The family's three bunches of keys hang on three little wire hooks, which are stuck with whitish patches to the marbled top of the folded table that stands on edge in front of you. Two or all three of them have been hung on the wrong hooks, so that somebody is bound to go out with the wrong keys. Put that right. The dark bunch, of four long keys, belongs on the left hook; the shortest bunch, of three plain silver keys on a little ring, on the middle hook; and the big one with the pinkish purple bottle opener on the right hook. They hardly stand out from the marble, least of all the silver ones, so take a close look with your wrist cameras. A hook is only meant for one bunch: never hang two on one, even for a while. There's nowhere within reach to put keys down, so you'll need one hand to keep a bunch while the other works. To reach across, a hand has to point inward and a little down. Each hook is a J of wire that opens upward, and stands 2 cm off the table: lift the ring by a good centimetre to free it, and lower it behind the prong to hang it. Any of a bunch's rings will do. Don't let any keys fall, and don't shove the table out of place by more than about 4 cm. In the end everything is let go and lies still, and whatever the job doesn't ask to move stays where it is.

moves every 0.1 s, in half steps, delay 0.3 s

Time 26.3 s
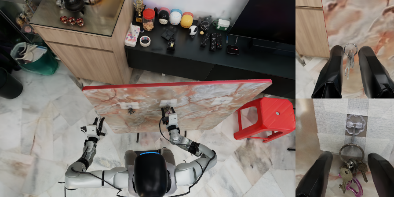C570 R528747324484526595599501517042e575729256 L432746310510529595600499490017e424698235

R498500504500500498492
R498498502500500498492
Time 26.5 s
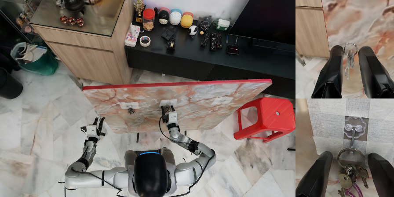C570 R529748326484526595599501516042e574729257 L432746310510529595600499490017e424698235

R498498502502498500484
R498496502502498500484
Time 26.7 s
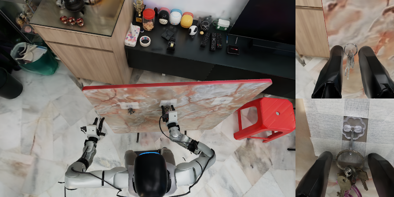C570 R529748327484527595599501516042e574729257 L432746310510529595600499490017e424698235

R498496502502500500484
R498496502502500500492
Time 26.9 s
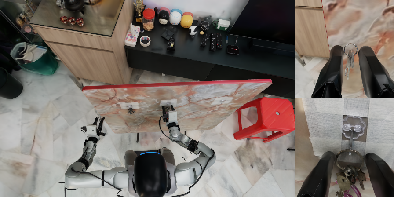C570 R529748327484527595599500516035e574729257 L432746310510529595600499490017e424698235

R498496502502500500492
R498496502502498500492
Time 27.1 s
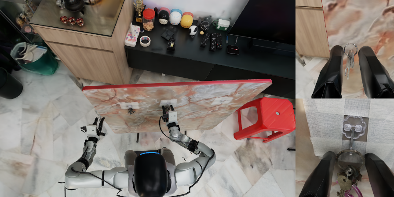C570 R529748327484527595599501516034e574729257 L432746310510529595600499490017e424698235

hold
hold
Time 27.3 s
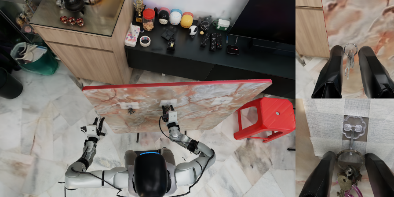C570 R529748327484527595599501516034e574729257 L432746310510529595600499490017e424698235

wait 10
R500490498
R500482494
R499478486 L526500500498502500490
R499480480 L552500502496504500490
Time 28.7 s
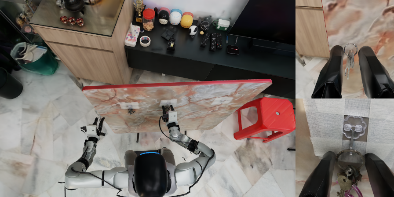C570 R529748327484527595599500516034e574729257 L432746310510529595600499490017e424698235

R511484457498502502490 L598498503494510502490
R521488437 L626492505494512502490
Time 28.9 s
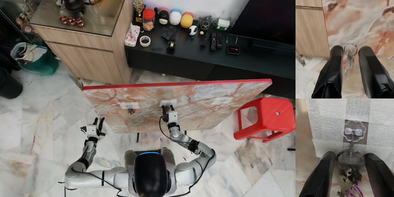C570 R528746327483526595598500518034e574728257 L432746310509529595600499491017e424698235

R563490440496508502490 L650492505494516502490
R596484455496510504490 L654490503494518502490
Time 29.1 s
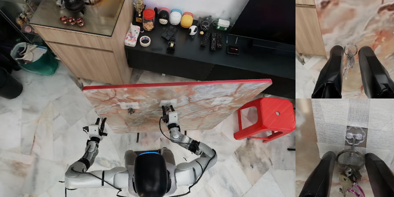C570 R529745325483526595598500518034e576727256 L436746310509530595600499491017e424698235

R626480479496512504490 L656488503496518504490
R629476493495512508490 L652486503496516506490
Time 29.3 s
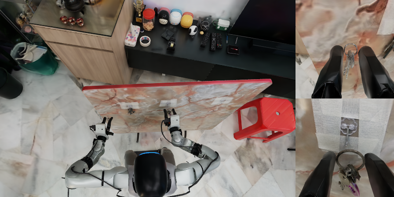C570 R532745319485528595599499516034e579724252 L447746311512532594599499488017e424700236

R634472508497514508490 L650486501496516506490
R639472512497518508490 L644488499494516506490
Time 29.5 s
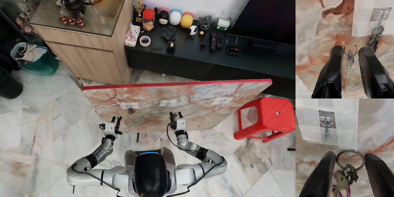C570 R542745315489530595599497513034e583717246 L460745311516534593599498484017e423705239

R643472514497518508490 L642492498494514506490
R649474515498520506490 L640494500493514508490
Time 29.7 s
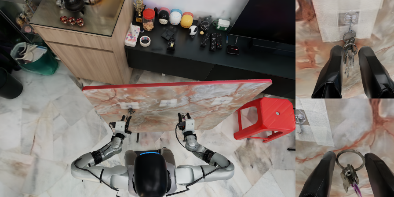C570 R554743314491533594599498510034e585706242 L474744312521535591598497479017e425712246

R653476515498520504490 L634498504493510510490
R657482513496522502490 L630498507495510510490
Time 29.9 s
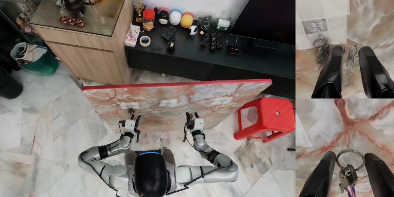C570 R565742314494535594600499507034e585698242 L488742313525536590597497474017e430720256

R649496521494522496490 L621500515491504509490
R604510508492516495490 L571500515493500508490
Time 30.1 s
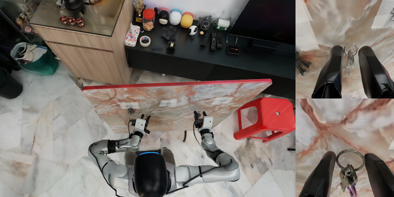C570 R576739316496536593600501504034e583692243 L501741313529538588595497470017e440724265

R565522493488512495490 L527500512
R531506492494508496490 L500496506
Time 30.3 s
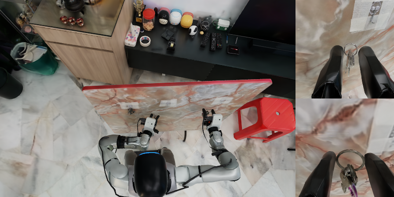C570 R587736319499533594600501501034e583691243 L513741313532540586594498467017e450726272

R520502495498508498490 L506488500
R518500495500506498490 L508486499504504498490
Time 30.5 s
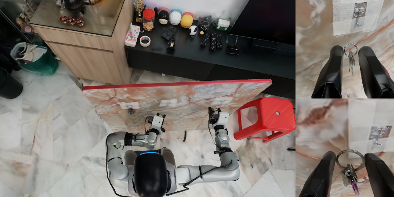C570 R594738320502536593600501498034e584693243 L519742314530543585594499467017e457726275

R518498495500506498490 L508486499504504498490
R516498497500506498490 L508488499
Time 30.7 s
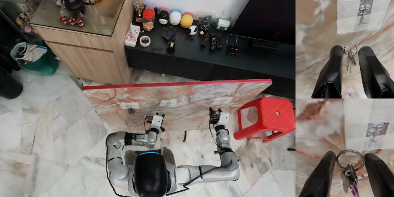C570 R595738319502537593600500497034e584693243 L518743315529545585595499468017e457726275

R510498499 L506490498
R506498500 L504494498
